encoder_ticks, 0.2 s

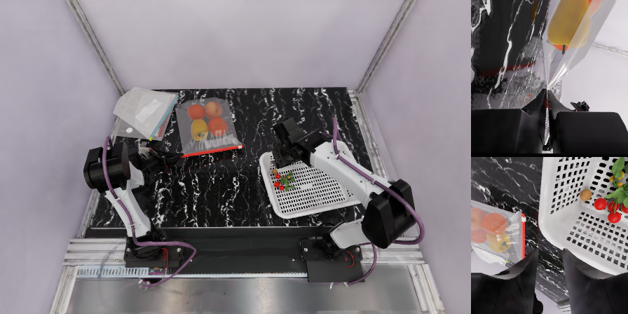R joints 32 82 65 -46 12 100, 296 -114 157, 49 6 -87, -81 -33 -48, 33. L joints 17 114 29 58 55 -76, 364 252 54, 73 -63 -27, 31 -4 95, 2. Camera -176 13 948, 51 1 -86, 0 -100 -1
2417,2984,2788,1521,2187,3184,33,2239,3351,2375,2708,2670,1179,2

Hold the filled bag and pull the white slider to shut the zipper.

2450,3001,2783,1390,2193,3253,33,2239,3402,2342,2832,2658,1246,15
